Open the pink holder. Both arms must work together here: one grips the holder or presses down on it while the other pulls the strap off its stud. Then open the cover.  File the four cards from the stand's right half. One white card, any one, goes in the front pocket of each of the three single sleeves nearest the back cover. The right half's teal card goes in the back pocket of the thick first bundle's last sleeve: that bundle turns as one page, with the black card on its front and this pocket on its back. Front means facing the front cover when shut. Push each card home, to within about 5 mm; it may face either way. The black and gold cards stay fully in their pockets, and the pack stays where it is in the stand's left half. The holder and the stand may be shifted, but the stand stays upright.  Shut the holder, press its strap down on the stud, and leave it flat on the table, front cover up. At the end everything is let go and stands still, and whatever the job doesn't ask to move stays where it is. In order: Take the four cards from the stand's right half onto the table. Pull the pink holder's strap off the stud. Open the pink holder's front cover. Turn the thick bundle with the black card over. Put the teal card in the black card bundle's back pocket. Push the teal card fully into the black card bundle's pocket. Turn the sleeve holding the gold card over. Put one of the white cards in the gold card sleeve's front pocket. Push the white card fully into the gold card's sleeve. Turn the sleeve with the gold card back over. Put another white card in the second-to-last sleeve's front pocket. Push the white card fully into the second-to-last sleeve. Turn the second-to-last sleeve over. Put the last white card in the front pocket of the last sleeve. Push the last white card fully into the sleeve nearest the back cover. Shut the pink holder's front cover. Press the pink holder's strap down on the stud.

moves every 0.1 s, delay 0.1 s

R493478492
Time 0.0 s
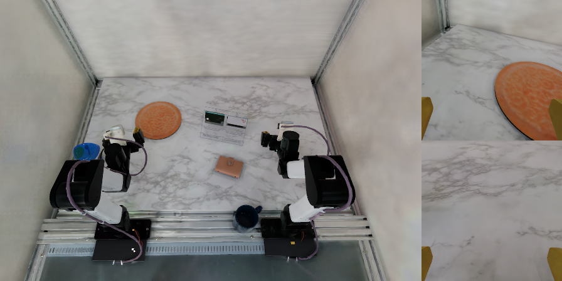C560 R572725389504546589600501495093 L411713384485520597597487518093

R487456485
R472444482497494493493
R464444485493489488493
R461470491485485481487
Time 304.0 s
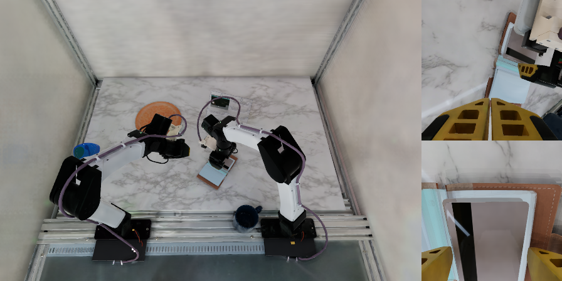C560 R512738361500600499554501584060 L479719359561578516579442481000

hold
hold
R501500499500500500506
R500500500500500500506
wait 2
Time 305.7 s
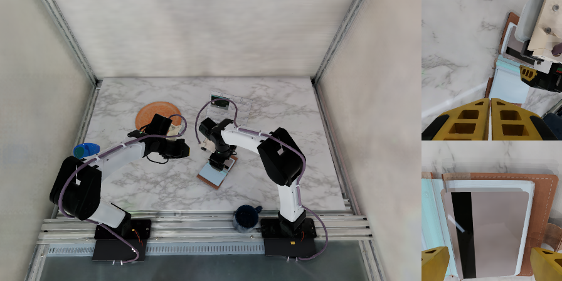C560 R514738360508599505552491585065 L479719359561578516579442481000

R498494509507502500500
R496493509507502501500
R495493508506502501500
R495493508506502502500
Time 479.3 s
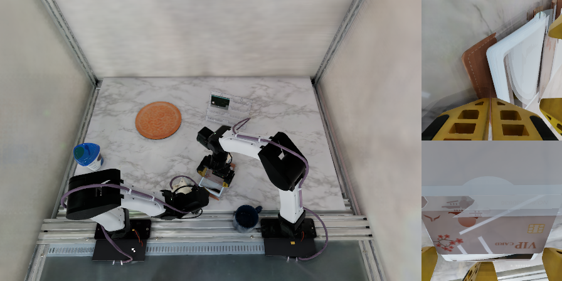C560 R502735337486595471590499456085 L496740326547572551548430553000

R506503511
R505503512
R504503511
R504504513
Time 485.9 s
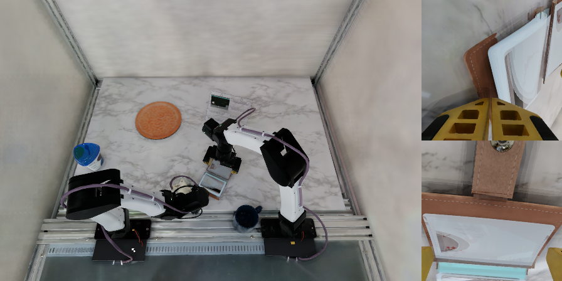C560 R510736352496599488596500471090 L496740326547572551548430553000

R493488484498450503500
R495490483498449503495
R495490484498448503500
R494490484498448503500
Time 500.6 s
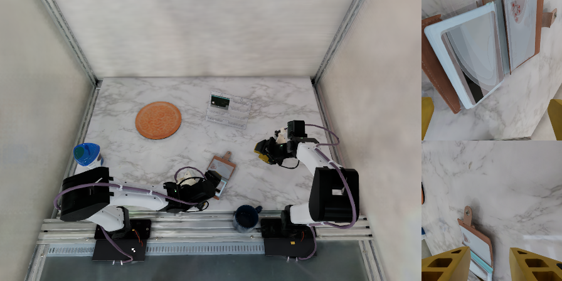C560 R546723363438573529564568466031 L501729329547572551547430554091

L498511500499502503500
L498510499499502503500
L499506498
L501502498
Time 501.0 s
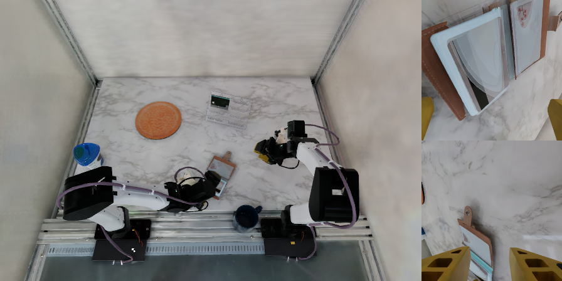C560 R546723363438573529564568466031 L501732330546573551549431554091

L501500499
L501500499
hold
hold
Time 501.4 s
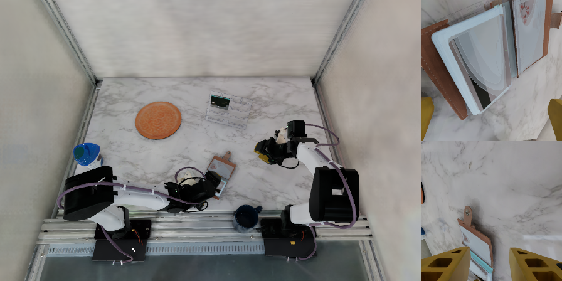C560 R546723363438573529564568466031 L501732329546573550550432553091

L501501501
L501502502
L501502502
hold
hold
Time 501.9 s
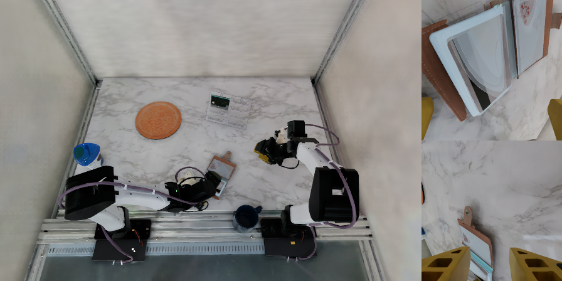C560 R546723363438573529564568466031 L501732330547573550550432554091

hold
hold
L501501503
L503501506
L504500509
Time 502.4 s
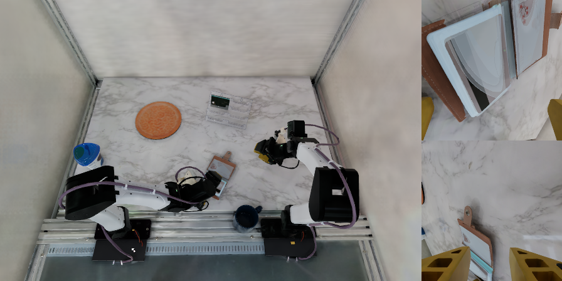C560 R546723363438573529564568466031 L501732330547573550549431554091

L506500510
L507498513
L507498513
L506498511
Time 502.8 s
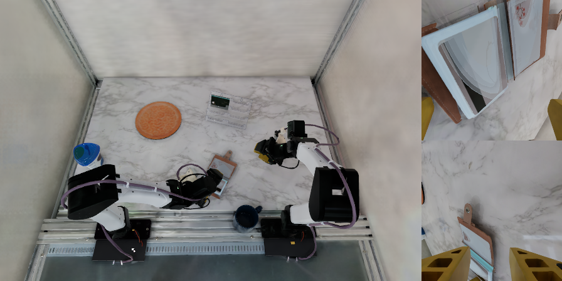C560 R546723363438573530564568466031 L503732332547573550549432554091

L506494512
L508490513
L507491511
L506492505
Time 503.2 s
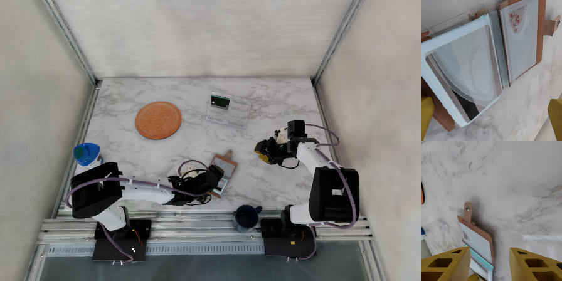C560 R546723363438573530564568466031 L504732336546573550549432554092

L504493502
L504493502
L504493502
L504493502
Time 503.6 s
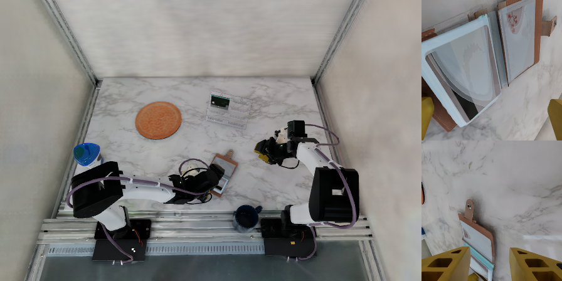C560 R546723363438573530564568466031 L504731336546573550550432554092

L503494502
L502496501
L501498500
hold
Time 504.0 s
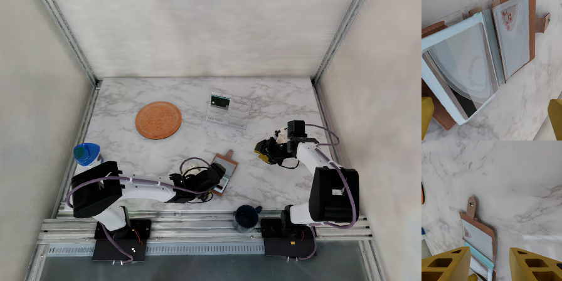C560 R546723363438573530564568466031 L505730337546573550550432554092

hold
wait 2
R486505499 L497500494500497500500
R472509499 L495500489500495500500
R468512498 L494500488500494500500
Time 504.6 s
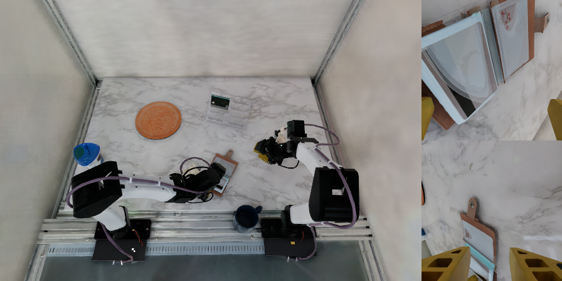C560 R544723363438573530565569466031 L505730336546574550550432554092

R466518495499501500500 L493502490501494499500
R468521495498503499500 L492503495501494499500
R470520496498503499500 L492505497501495499500
R474522498498503499500 L492507498501496500500
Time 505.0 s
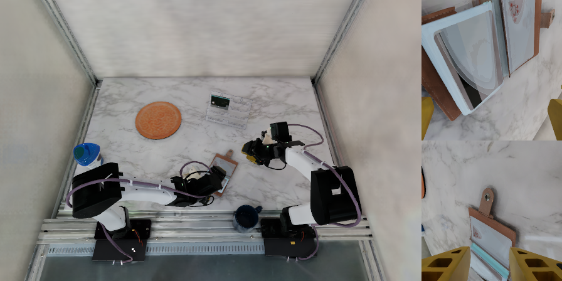C560 R532724362437572529566569470031 L505730334545574551548432556092

R482524499497504499500 L492508498501497500500
R485527498496504498500 L493508499501497500500
R489526496496503498500 L494509499501497500500
R493526496497503498500 L495508499501497499500
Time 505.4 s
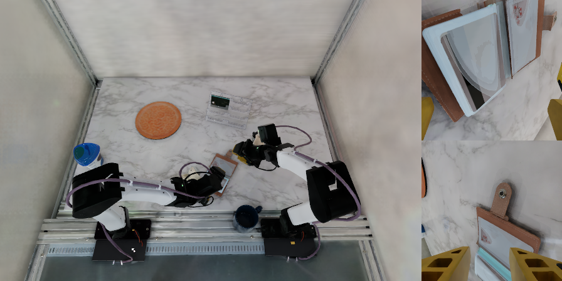C560 R524727363437572530565570470031 L505731333544574551548433556092

R497526495497503498500 L495508499501497499500
R499527494497502498500 L495507499
R500526494497501498500 L495507499
R501526493497501498500 L495506499
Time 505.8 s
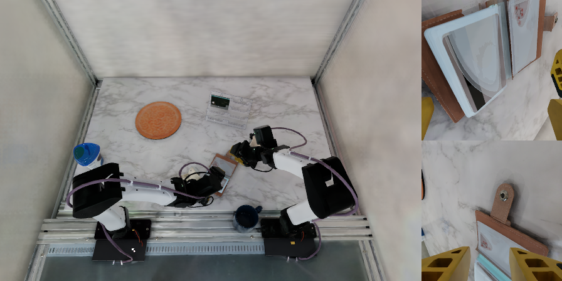C560 R522729363437571531564570469031 L504731333544574551547433557092

R502526492497501498500 L495506499
R502524492496500498500 L496505499
R502521492496500497500 L499502500
R502518492497500497500
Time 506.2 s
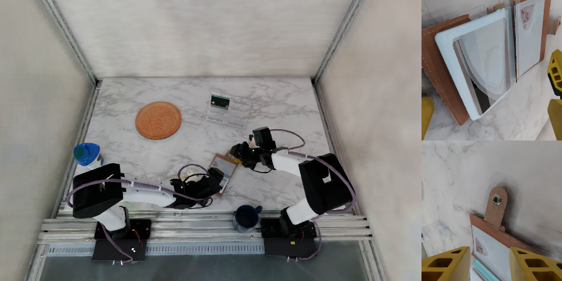C560 R522732364437571531564570469031 L503732333544573552546432557092

R502516492497500498500
R503516492497500498500
R503516491497500498500 L499502500
R503515492496500498500 L499502500
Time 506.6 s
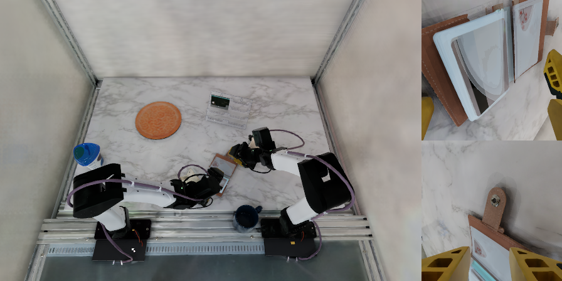C560 R522733363437572531564570469031 L504732333544573553545431557092

R502510494497500498500
R501504498 L499502499
L499502499
L499502499
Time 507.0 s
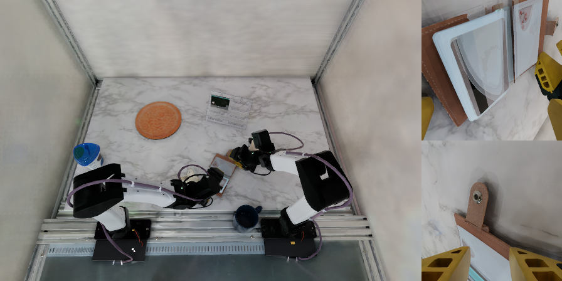C560 R522736362439573529565568467031 L504732333544573553545431557092

hold
L499501499
L499501499
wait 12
R500502499
R500503499
R500502499
hold
L501501503
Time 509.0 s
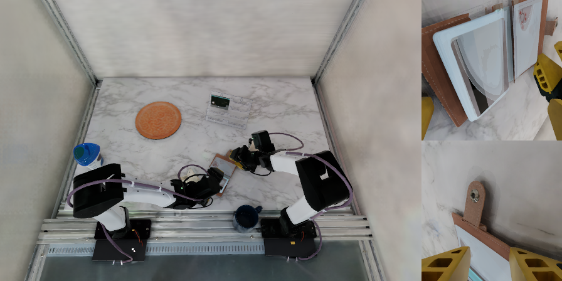C560 R522737361439574529566568466031 L504732333544573553545431557092

L502501507
L504501509
L506501510
L506501511
L506500512
L506500513
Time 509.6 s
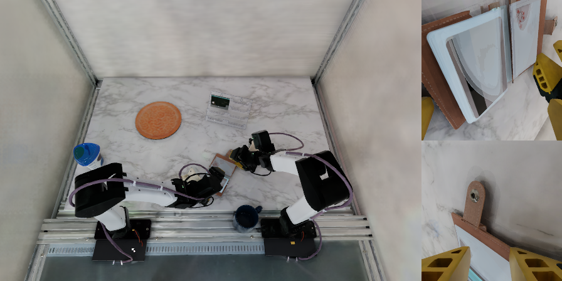C560 R523737361439574529566567466031 L505732334544573553546431556092

L506499513
L505499511
L504499509
L503499508
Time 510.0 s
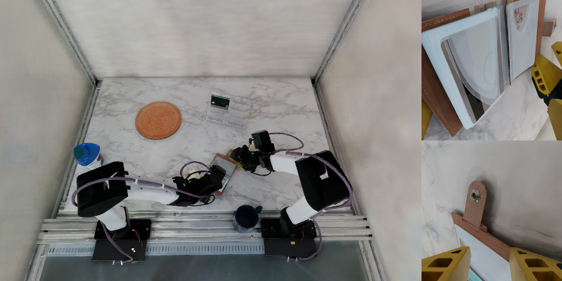C560 R523737362440574530566567466031 L505732336544573552546432556092

L503499508
L503499508
L503499508
L503499508
L503499508
L503499509
L503498509
L503497509
L503496509
R502494499 L504494513
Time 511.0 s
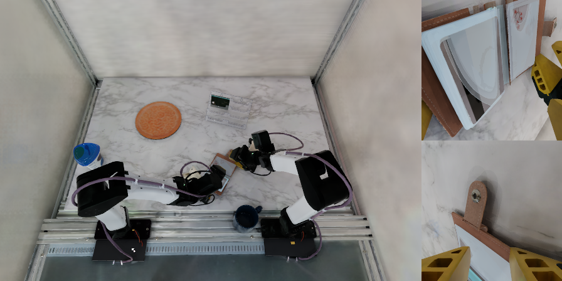C560 R523737362439574530566567467031 L505732336544573552547432556092

R504488499 L505491517
R517481499 L506487520
R530474500 L507482521
R536470501 L508479519
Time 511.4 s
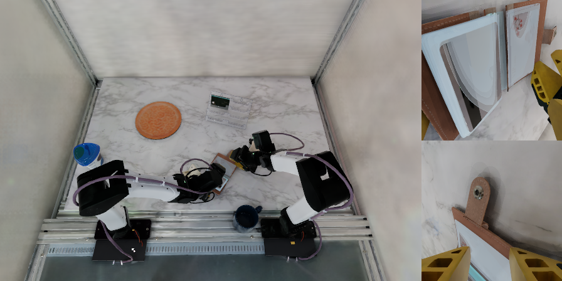C560 R524736361439574528565567465031 L505733338541575551548434558092

R539469507 L512474519501500497500
R539470509503497499500 L514470521501501496500
R537473509503497499500 L515468522501501495500
R538474508503497499500 L516470524500500496500
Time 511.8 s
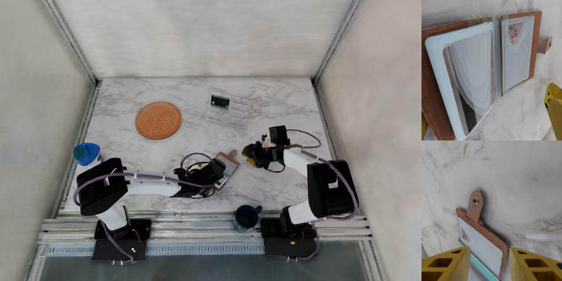C560 R536730363439573529564568463031 L504730342539577551550436559092

R538475507502496499500 L517471525499500497500
R537476508502496499500 L518472525498500498500
R524482504501496499500 L519475528496501499500
R511490497500495499500 L519478530495501501500
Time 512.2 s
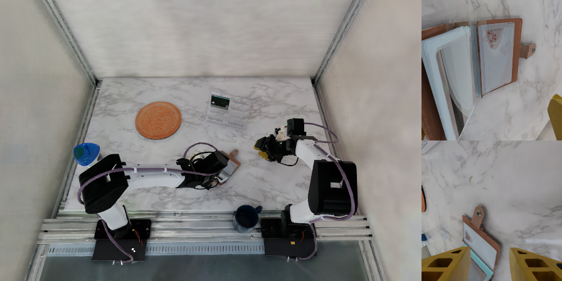C560 R548724368439572532563569465031 L507725347538579549550438561092

R503494494499496499500 L521481533493501502500
R503493497 L521484533493501503500
R503493499 L520488533493501503500
R504493501 L518493532494501503500
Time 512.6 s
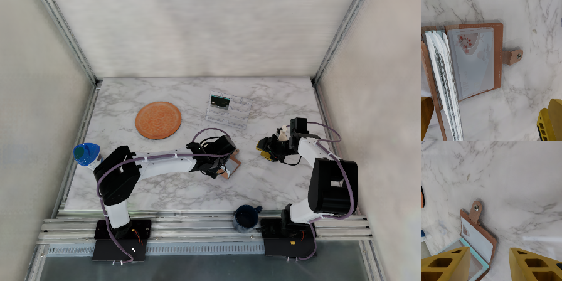C560 R549724366438573529564569466031 L513722357533584543553446565092

R503493501 L516497531494501502500
R503494501 L515500530495501502500
R503497501 L511498522496501500500
R502498500 L510499520
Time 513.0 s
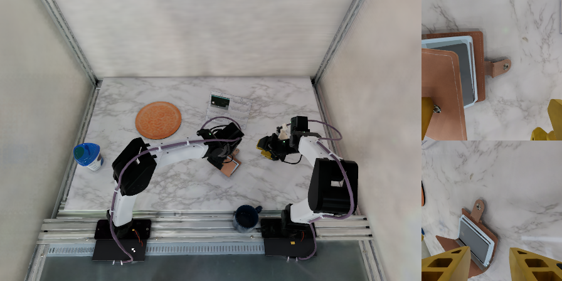C560 R549722366438573529565568468031 L518724365529588538556453568092

R501498501 L509499518498501499500
R501498501 L511498520
R501498502 L511496519
R501498502 L507497515500500497500
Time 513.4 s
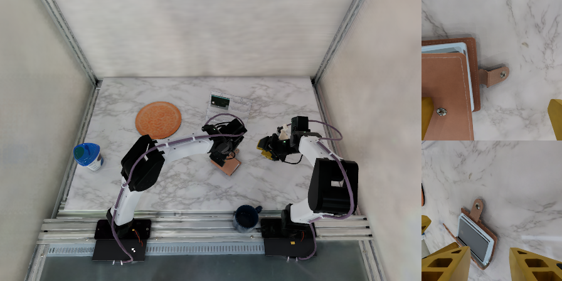C560 R549722366438573529565568467031 L520727368526590535558457569092

R500498501 L507497513501500496500
L507497513501500496500
L507499513501500495500
L507500513501499495500
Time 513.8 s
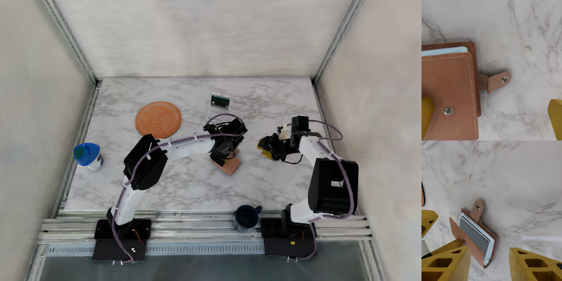C560 R549722366438573529565568467031 L520729369525591534559458569092

L507499513501499495500
L507498513502499495500
L508496513502499495500
L508494513502499494500
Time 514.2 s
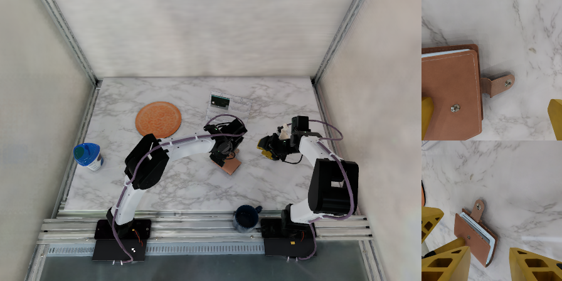C560 R549722366438573529565568467031 L520730369525591533559459570092

L508493513502499494500
L508493513502499494500
L508493512503500495500
L508493509502500496500
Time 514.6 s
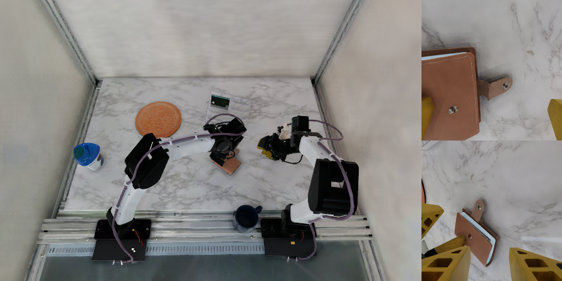C560 R549722366438573529565568467031 L520731370526591533558458570092

L507493505502501497500
L506494503
L502496501
L501497500
